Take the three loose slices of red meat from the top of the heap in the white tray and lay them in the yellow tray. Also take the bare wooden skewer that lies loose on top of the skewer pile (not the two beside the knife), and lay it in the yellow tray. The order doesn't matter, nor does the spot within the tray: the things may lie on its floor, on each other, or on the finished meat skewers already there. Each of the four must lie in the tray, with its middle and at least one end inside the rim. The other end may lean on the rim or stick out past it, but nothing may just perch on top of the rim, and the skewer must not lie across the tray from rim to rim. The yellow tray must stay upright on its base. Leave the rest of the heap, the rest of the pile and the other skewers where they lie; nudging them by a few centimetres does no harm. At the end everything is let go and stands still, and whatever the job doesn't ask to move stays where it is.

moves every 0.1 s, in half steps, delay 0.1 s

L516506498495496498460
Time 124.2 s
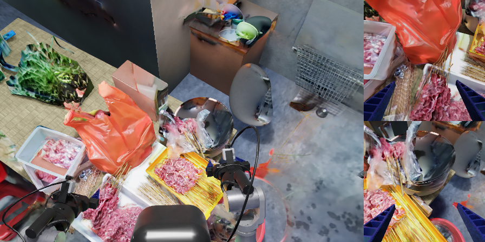C560 R540774364486562578599501517104e552766260 L405774334518559578598499479104e392745218

L534510494488492498460
L558516508481488495460
L569520521475484493460
L601524525471480493460
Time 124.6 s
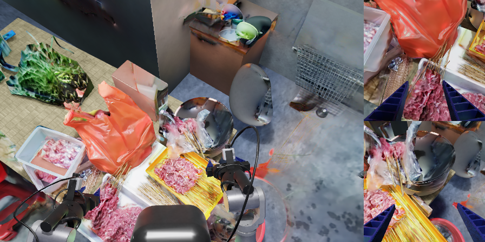C560 R540774364486562578599501517104e552766260 L412778334512568572599495489051e394750226

L627528523466476490471
L648528490465478489487
L646530456466478490500
L638532447464478491500e455424673
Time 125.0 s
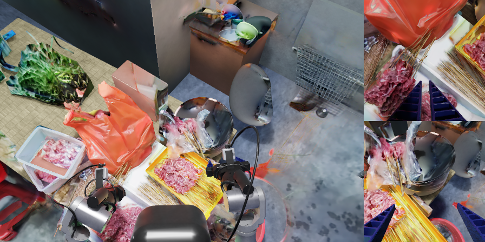C560 R540774364486562578599501517104e552766260 L436784334505584555598486511014e401758256

L622536454461476495500e454384701
L620542461455470497500e515400693
L624546470454466498500e573432660
L622550482455468497500e607474607
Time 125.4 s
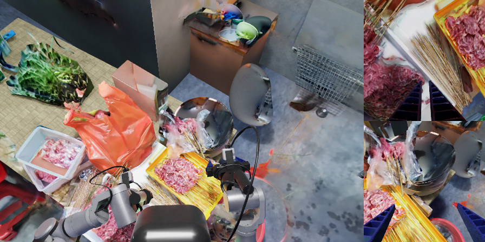C560 R540774364486562578599501517104e552766260 L461791326505595531593484532014e400747284

L615550489461474495500
L583564491470478495500
L567576494477484497500
L535572496487490501500e524496512
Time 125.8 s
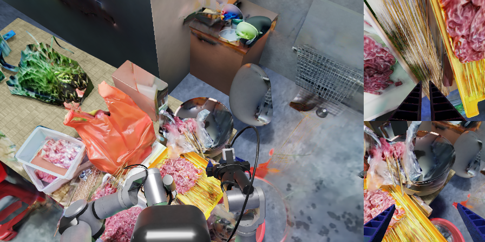C560 R540774364486562578599501517104e552766260 L483803323506599508586491551014e419746297

L519562499e505488513
L502540506
L503526501
L502512499
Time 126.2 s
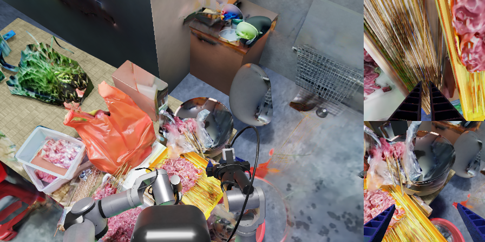C560 R540774364486562578599501517104e552766260 L487813323506600504584493554014e422746298

L499506498e496492506
Le494492507
hold
hold
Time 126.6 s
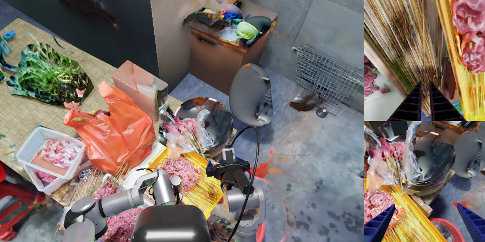C560 R540774364486562578599501517104e552766260 L488814323506600504584493554014e422745299

hold
L500504500
L500508500
L501510502
L502510499
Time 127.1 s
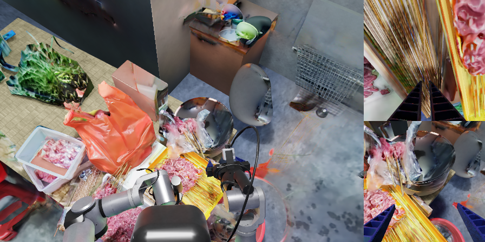C560 R540774364486562578599501517104e552766260 L487815323506600504584493554014e422745299

L502510499e495490509
L499512498e493488509
L497510503
L500510500
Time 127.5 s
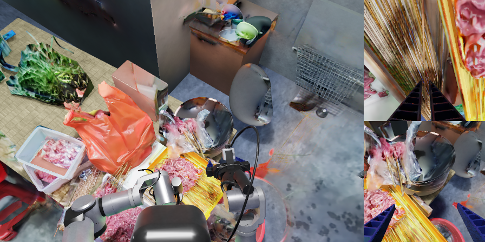C560 R540774364486562578599501517104e552766260 L488817323506600504584493554014e422744300

L500508500
L502510499
L500508500
L501508497
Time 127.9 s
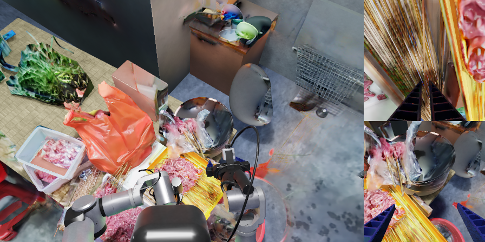C560 R540774364486562578599501517104e552766260 L488819323506600504584493554014e422744299

L500508500
L501508497
L501508497
L501508497
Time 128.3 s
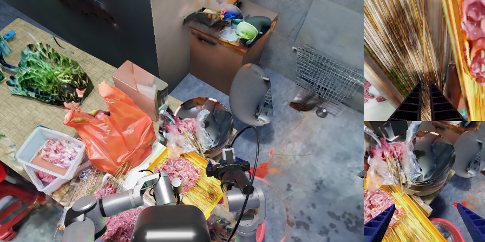C560 R540774364486562578599501517104e552766260 L488820323506600504584493554014e422745299

L500508500
L500508500
L500500500
hold
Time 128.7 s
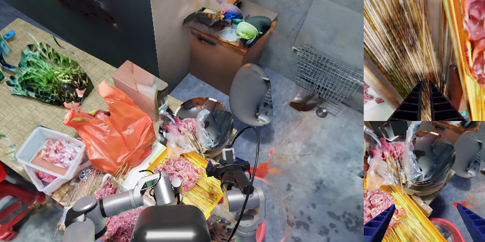C560 R540774364486562578599501517104e552766260 L488821323506600504584493554014e422745299

hold
L499498498
L499496498
L499496498
L500500500500500500495
L500502500500500500495
L500502500500500500493
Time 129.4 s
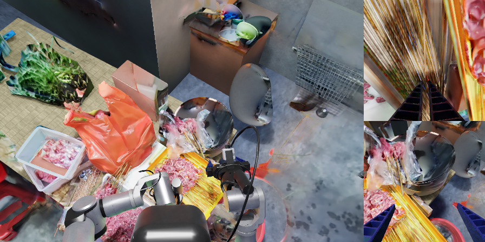C560 R540774364486562578599501517104e552766260 L488821323506600504584493554011e422745299

L500500500500500500494
L500500500500500500495
hold
hold
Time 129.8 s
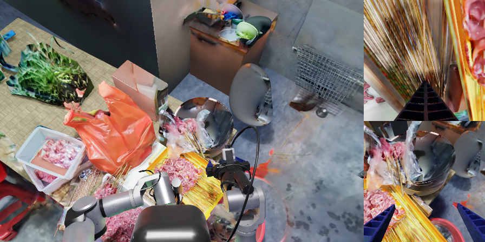C560 R540774364486562578599501517104e552766260 L488821323506600504584493554002e422745299

L500498500500494500500
L500494500500486500504
L499490498500478500500
L502486499500474500500
L504484498499474498500
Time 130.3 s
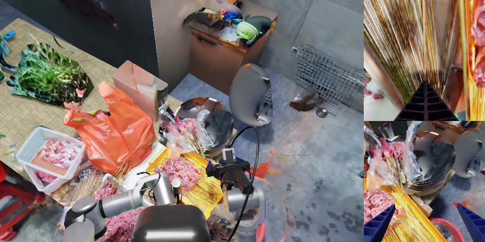C560 R540774364486562578599501517104e552766260 L487820323504600505577493564002e422745298

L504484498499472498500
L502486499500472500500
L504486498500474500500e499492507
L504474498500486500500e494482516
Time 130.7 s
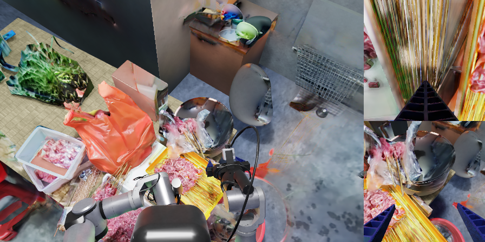C560 R540774364486562578599501517104e552766260 L487817323504600505562494578002e422746298

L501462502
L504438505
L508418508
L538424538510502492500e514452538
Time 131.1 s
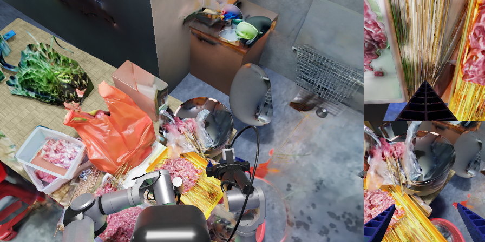C560 R540774364486562578599501517104e552766260 L488808323503600505559494580000e423742301

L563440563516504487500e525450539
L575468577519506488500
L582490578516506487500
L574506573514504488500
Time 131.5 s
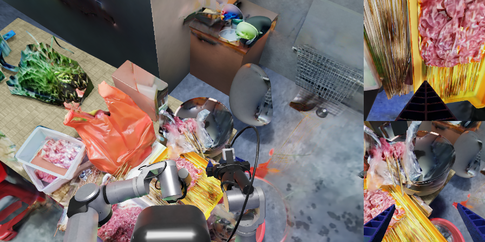C560 R540774364486562578599501517104e552766260 L501798335512598515561481577000e428735307

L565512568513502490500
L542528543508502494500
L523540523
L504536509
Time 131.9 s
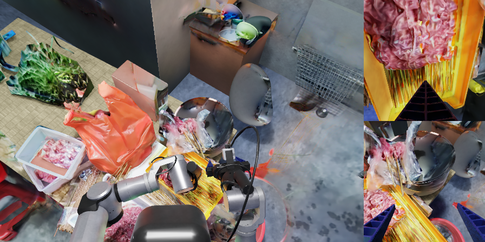C560 R540774364486562578599501517104e552766260 L513802347519596523561471574000e437734308

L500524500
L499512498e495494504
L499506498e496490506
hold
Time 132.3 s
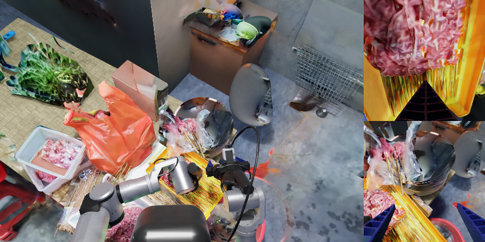C560 R540774364486562578599501517104e552766260 L513806347518596522561471574000e438735307

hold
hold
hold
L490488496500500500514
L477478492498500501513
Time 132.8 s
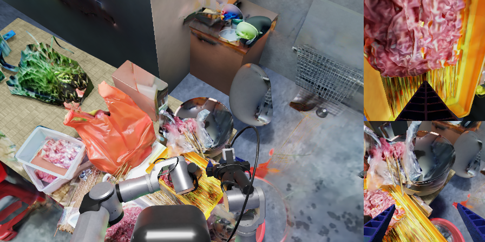C560 R540774364486562578599501517104e552766260 L512806347518596522561471574002e437734308

L453472481493500505509
L435470473490498506500
L413480467489498509500
L400490462485498511500
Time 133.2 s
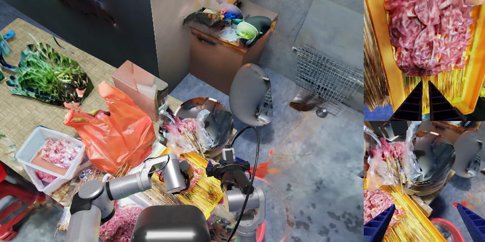C560 R540774364486562578599501517104e552766260 L503801344515597518561476575012e430732309

L394500458484498513500
L396504459486498512500
L421532466487498510500
L442558474487498510500
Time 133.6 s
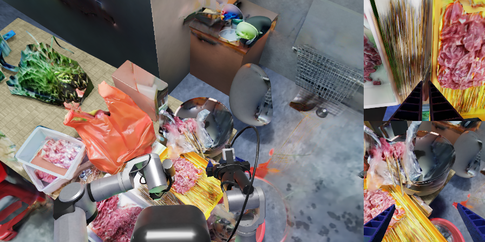C560 R540774364486562578599501517104e552766260 L482801336506599508561490578012e416731307

L470564484488498507500
L487556495492498506500
L499538498
L498526496
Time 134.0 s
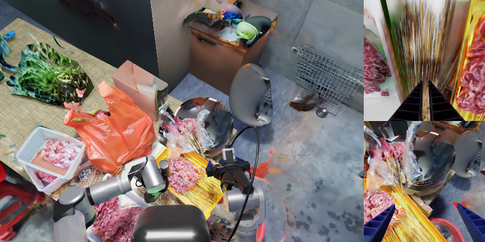C560 R540774364486562578599501517104e552766260 L474812333500600500561499580012e415735305

L499512498
L501506497
hold
hold
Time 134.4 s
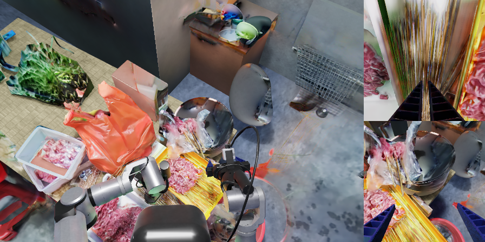C560 R540774364486562578599501517104e552766260 L474815333500600500560500580012e416736304

L502504499
L502510499500498500500
L499512498
L499510498
L499510498
L499510498500498500500
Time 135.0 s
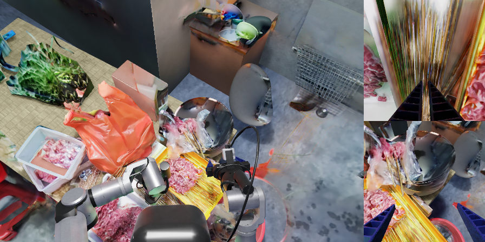C560 R540774364486562578599501517104e552766260 L474817333500600500560500580012e416737304

L499512498
L502510499
L502510499
L500510500
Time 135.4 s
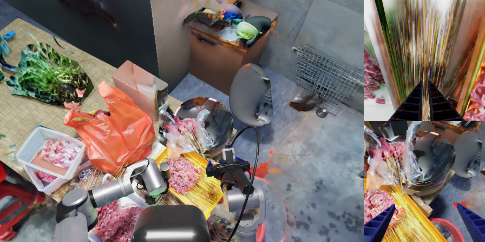C560 R540774364486562578599501517104e552766260 L474818333500600500559500581012e416737303

L499510498
L499510498
L500508500
L500508500
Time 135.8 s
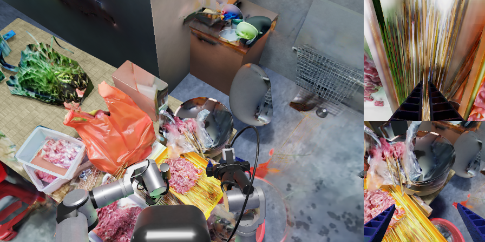C560 R540774364486562578599501517104e552766260 L474820333500600500559500581012e417738303

L502508499
L501508497
L500500500
hold
L500498500
L499496498
L499496498
hold
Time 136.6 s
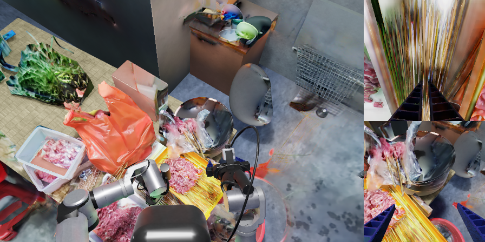C560 R540774364486562578599501517104e552766260 L474821333500600500559500581012e417738303

L500500500500500500495
L500502500500500500495
L500502500500500500494
L500502500500500500495
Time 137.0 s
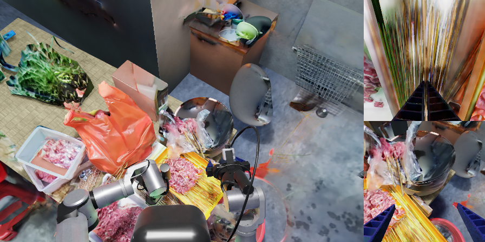C560 R540774364486562578599501517104e552766260 L474821333500600500559500581006e417738303

hold
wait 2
L500482500
L500462500500500500504
L502428504
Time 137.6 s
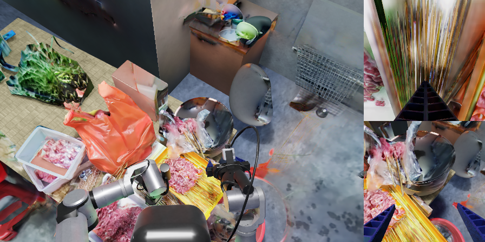C560 R540774364486562578599501517104e552766260 L474819332500600500559500581002e416737303

L504408505
L534406534510502494500
L560416560516504487500
L582450578520506485500
